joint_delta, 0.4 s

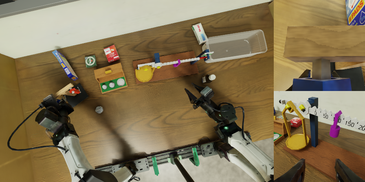R joints 14 71 21 37 -13 -5, 352 -125 194, 87 45 -23, 46 -89 0, 37. L joints 34 108 73 -9 9 9, 430 519 130, 66 27 -70, 37 -93 -1, 22. Camera 330 135 935, 9 -1 -100, -22 -97 -1

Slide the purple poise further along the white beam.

R516512501515533511499 L504483493492503503524
